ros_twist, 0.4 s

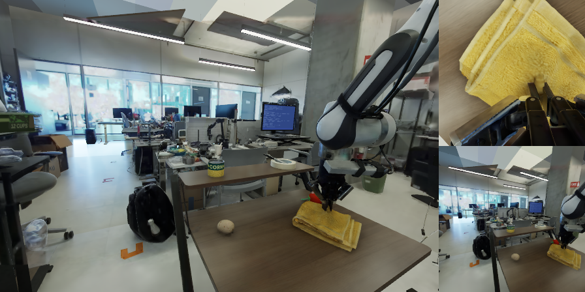R 621 -44 72, -1 -1 -100, 46 89 -2, 10. Camera 263 511 367, 90 -39 -18, -39 -92 3

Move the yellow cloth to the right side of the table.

twist: {linear: {x: -0.035, y: -0.051, z: -0.079}, angular: {x: 0.00, y: 0.00, z: 0.00}}
gripper: {position: 0.000}
